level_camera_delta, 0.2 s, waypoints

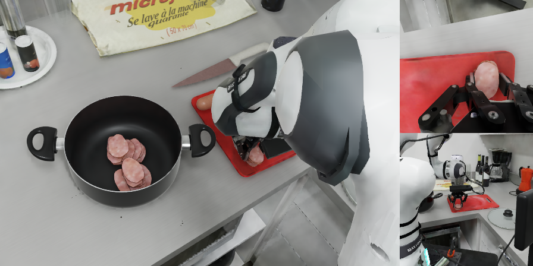R 213 834 541, 0 100 -2, -91 -1 -41, 41. Camera 857, 9 81 57, 99 -10 0

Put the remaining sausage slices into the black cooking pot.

R501497504501500500460
